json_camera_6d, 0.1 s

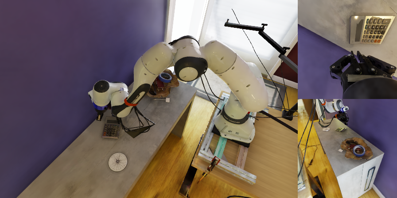R -299 104 1140, -24 48 85, -8 86 -51, 20. Camera 1032, 0 -62 -79
{"arm": {"position": [-0.299, 0.104, 1.140], "rotation": [0.968, 0.189, 0.163, -0.081, 0.858, -0.508], "gripper": 0.020}}

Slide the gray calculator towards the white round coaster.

{"arm": {"position": [-0.300, 0.124, 1.169], "rotation": [0.965, 0.201, 0.166, -0.091, 0.857, -0.508], "gripper": 0.020}}
